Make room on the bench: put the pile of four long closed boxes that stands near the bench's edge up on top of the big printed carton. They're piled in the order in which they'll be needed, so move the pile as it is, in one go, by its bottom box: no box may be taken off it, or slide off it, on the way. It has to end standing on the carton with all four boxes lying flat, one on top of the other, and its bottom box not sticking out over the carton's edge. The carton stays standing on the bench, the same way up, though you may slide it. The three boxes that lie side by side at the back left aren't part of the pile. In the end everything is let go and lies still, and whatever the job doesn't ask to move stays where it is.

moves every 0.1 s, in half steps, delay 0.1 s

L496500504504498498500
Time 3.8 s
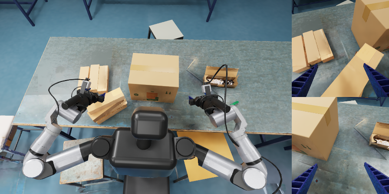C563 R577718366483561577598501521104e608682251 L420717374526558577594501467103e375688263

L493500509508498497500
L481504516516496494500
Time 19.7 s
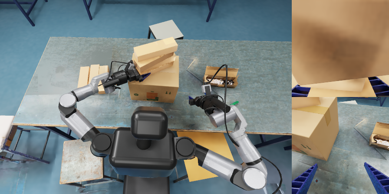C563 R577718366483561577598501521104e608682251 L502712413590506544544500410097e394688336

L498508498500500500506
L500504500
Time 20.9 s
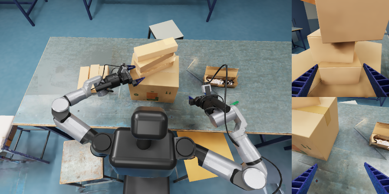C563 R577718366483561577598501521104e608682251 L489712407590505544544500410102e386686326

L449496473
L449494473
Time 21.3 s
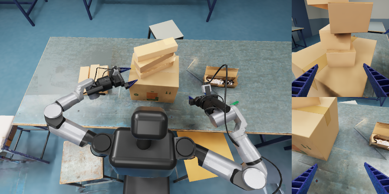C563 R577718366483561577598501521104e608682251 L476711401590506544544500410102e380684317

L481476490
L474456484
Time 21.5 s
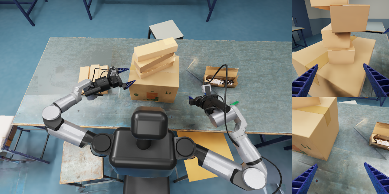C563 R577718366483561577598501521104e608682251 L475711400590506544544500410102e380683315

L477456490
L489470495
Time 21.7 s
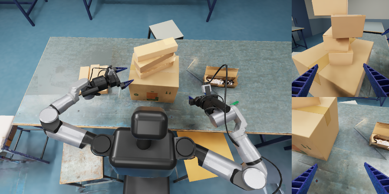C563 R577718366483561577598501521104e608682251 L472705399589506544544500410102e379682311

L498486498
L498494500
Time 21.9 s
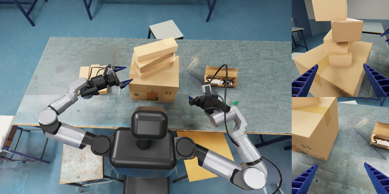C563 R577718366483561577598501521104e608682251 L472704399590506544544500410102e378682311

hold
hold
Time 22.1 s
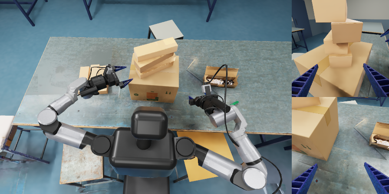C563 R577718366483561577598501521104e608682251 L472703398590506544544500410102e378681310

hold
hold
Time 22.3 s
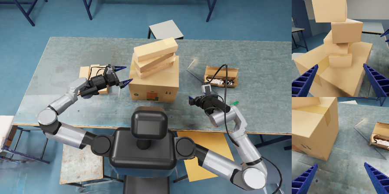C563 R577718366483561577598501521104e608682251 L472703399590506544544500410102e378681310

hold
hold
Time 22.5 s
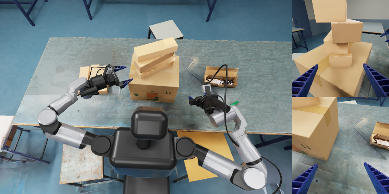C563 R577718366483561577598501521104e608682251 L472703399590506544544500410102e378681310

hold
hold
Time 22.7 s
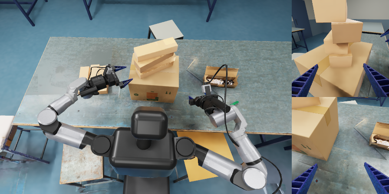C563 R577718366483561577598501521104e608682251 L472703399590506544544500410102e378681310

hold
hold
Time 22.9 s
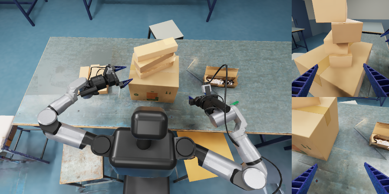C563 R577718366483561577598501521104e608682251 L472703399590506544544500410102e378681310

hold
hold
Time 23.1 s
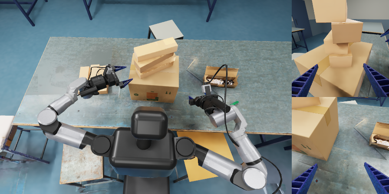C563 R577718366483561577598501521104e608682251 L472703399590506544544500410102e378681310

done
